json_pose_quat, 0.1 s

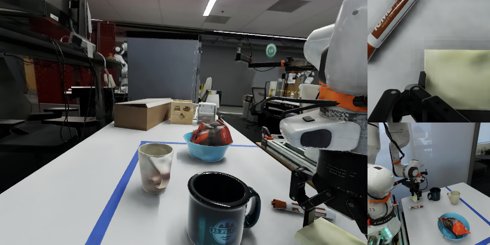R 230 255 27, -14 -5 -99, -40 92 1, 77. Camera 500 466 258, -9 -97 -22, -100 8 6
{"arm": {"position": [0.230, 0.255, 0.027], "rotation": [0.072, 0.205, -0.976, 0.011], "gripper": 0.077}}

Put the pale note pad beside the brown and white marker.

{"arm": {"position": [0.230, 0.257, 0.015], "rotation": [0.068, 0.221, -0.973, 0.014], "gripper": 0.037}}
